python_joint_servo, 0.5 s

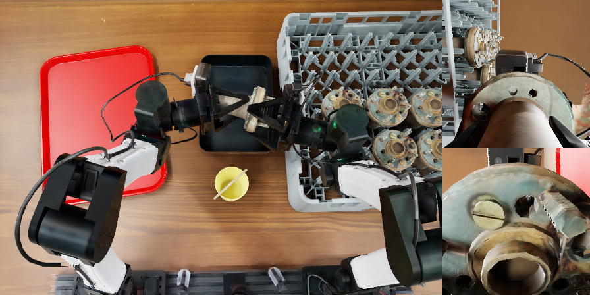R joints 9 96 31 63 -65 88, 321 -42 207, 27 96 -1, -2 -1 -100, 95. L joints -16 106 46 56 63 -88, 353 -21 208, 16 -99 -2, 4 -2 100, 46. Camera 42 30 909, 30 -1 -95, -3 -100 0
right.servo_j([0.148, 1.679, 0.547, 1.101, -1.128, 1.544])
right.gripper.move(0.095)
left.servo_j([-0.275, 1.857, 0.803, 0.984, 1.096, -1.538])
left.gripper.move(0.046)

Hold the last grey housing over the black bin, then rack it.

right.servo_j([0.106, 1.674, 0.553, 1.093, -1.125, 1.544])
left.servo_j([-0.303, 1.856, 0.806, 0.982, 1.107, -1.530])
left.gripper.move(0.000)
